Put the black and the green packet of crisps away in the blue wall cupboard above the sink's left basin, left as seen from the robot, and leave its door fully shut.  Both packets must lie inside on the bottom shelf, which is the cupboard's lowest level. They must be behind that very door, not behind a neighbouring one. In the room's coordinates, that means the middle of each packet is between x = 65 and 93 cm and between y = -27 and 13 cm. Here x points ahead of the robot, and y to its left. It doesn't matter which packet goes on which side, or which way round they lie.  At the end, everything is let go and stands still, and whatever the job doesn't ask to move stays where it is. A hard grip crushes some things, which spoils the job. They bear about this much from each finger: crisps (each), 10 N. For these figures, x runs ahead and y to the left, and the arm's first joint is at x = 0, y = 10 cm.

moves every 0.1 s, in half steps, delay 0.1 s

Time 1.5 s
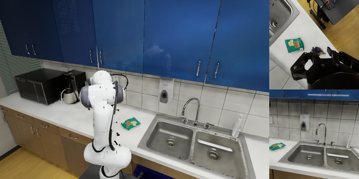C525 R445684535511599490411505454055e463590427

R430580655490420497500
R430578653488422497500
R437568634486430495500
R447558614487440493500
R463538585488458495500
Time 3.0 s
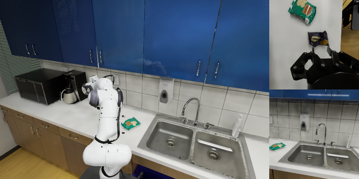C525 R429704568522597490457500410055e459616465

hold
hold
hold
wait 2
R514500503502504500506
R525500508504506502506
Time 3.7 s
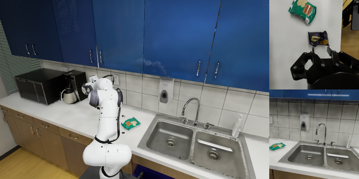C525 R429704568522597490458500409056e459616466

R560504523508516505500
R591508537510526507500
R630514554515538509500
R653520568521548514500
R661530573523554516500
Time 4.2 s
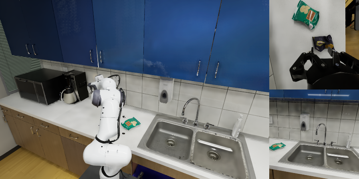C525 R443705573520597491449502414061e464617466

R663538575523556518500
R639546567521552516500
R617550563519546516500
R570548550515534511500
R537544539513526509500
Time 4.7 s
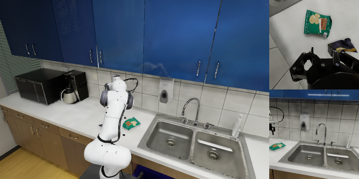C525 R474711584511599496427506432061e475620469

R508528527510518507500
R494514520508512505500
R493504515508510503500
R493500515508508503500
R493500513508508503500
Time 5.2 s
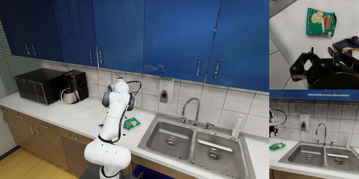C525 R478715586509600497423506436061e477624471

R495502512508508503500
R497502508506508502500
hold
R500504498
R500504496
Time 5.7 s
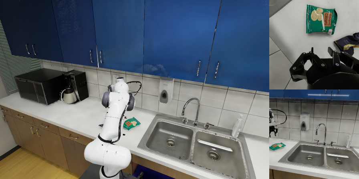C525 R477715589508600500421507439061e477624471

R500502494
R500500494
R500498494
R500496496
R500494496
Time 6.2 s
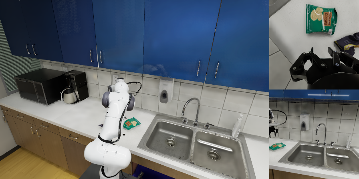C525 R477716588508600500420507440061e477624471

R500494496
R500494496
R500496496
hold
hold
hold
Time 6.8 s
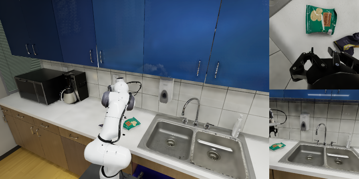C525 R477715588508600501421507440061e477623470

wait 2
R502510496498498500500
R505518492496498500500
R507546483492496501500
R510568477488496501500
R510598479488496501500
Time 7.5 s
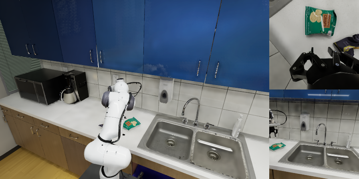C525 R477718586508600498420506440061e477623470

R507620487490494501500
R504614496494494502500
R504600506498494502500
R503568512500494500500
R505542514502494498500
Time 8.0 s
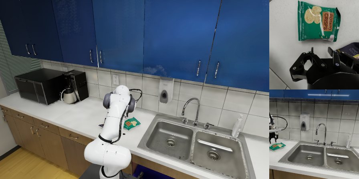C525 R478736581507599492420501440061e478628473

R505520514502494498500
R505510514502494498500
R505506514502494498500
R505506514500494498500
R505508512500494498500
R505508512500494498500
R503508512500494498500
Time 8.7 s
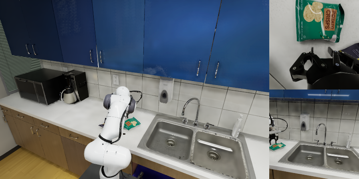C525 R478739581507599493420501439061e478630474

R501506512
R499506512
R497502508
R496500504
R496498500
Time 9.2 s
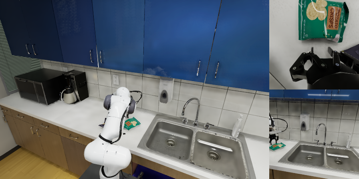C525 R479740583508599493422502438061e479632475

R496496496
R498496494
R500498494
R501498492
R500498494
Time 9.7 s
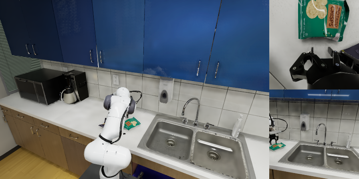C525 R478740584508599493422502437061e478633475

R500498496
R500498496
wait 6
R500504498
R500510498
R500514498
R500520498
R500526498
R500528498
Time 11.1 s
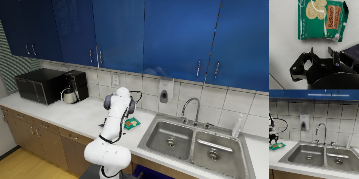C525 R478741583508599493422501437061e478633475

R500530500
R502532502
R502530504
R502530506
R501532508
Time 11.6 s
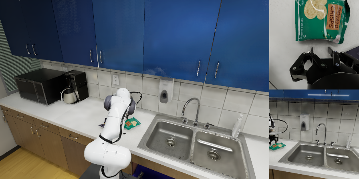C525 R478744582508599491422500437061e479634476

R501530510
R501534512506502500500
R500500500500500500500
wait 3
R502494506502500500500
R501490510506502500500
R510490503
R517492491502502500500
R530496470
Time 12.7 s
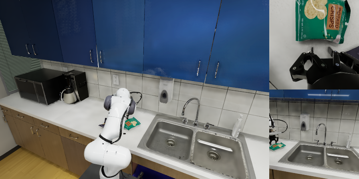C525 R479743582508599491422501437061e479634476

R540500451498500500500
R551500432
R560498420
R565498411
R570496403
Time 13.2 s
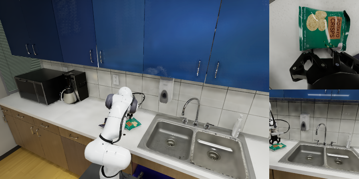C525 R487744574508599488421499438061e482628472

R570496397
R568494395506498500500
R564494399506498500500
R562494402506498500500
R557494410506498500500
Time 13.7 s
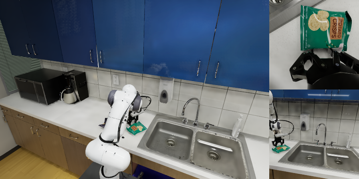C525 R500744558507599488421498439061e488618464

R553494418506498500500
R544494429506496498500
R537494441508496499500
R525496458508498499500
R518496469508498499500
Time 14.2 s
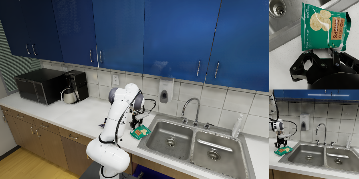C525 R509744545507599487421498438061e491611456

R513496483506498498500
R509496491506498500500
R506496496506498500500
R506498498508498501500
R506498498508498501500
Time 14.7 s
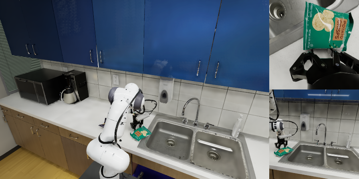C525 R510743542507599487421498438061e491609454

R506498498508498501500
R504498496
R502498498
hold
hold
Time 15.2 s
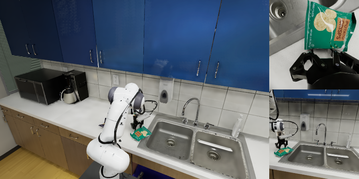C525 R512743542508599491422500437061e491608453

hold
hold
hold
hold
R502502498498498500500
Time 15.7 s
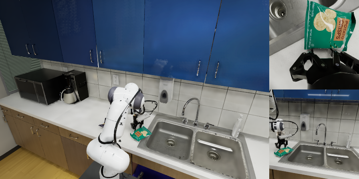C525 R511743542507599491422500437061e490608453

R502502496498496500500
R507502487498490500500
R510502477498484500500
R517500465500476498500
R522498456500472498500
R524496454500470498500
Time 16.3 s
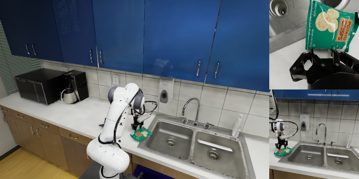C525 R512744539507599491428499431061e491607452

R522494454500472498500
R517494465500478496500
R510494475500484496500
R503494486500488496500
R500494494500492498500
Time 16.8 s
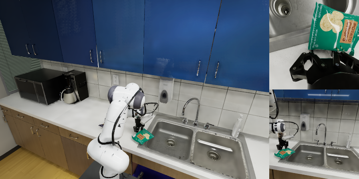C525 R515744533508599492437499422061e491604448

R498484500500494498489
R496472504500496498489
R479440506500490498491
R463412507500484498500
R428396500498462498500
